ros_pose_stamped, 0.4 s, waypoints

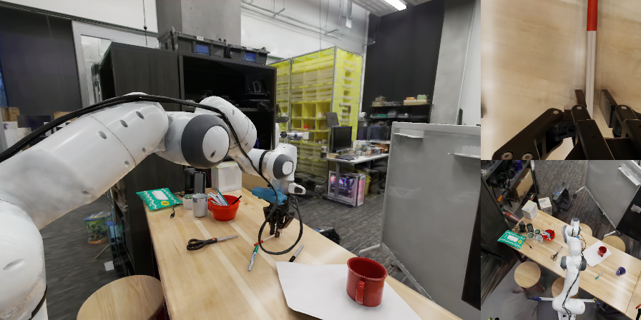R 724 -67 14, -16 5 -99, 28 96 0, 22. Camera -38 -409 460, 82 54 -19, 55 -84 0
pose: {position: {x: 0.7237, y: -0.0673, z: 0.0137}, orientation: {x: -0.141, y: -0.986, z: -0.012, w: 0.084}}
gripper: {position: 0.0220}

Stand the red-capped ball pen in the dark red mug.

pose: {position: {x: 0.7235, y: -0.0671, z: 0.0138}, orientation: {x: -0.141, y: -0.986, z: -0.012, w: 0.084}}
gripper: {position: 0.0000}
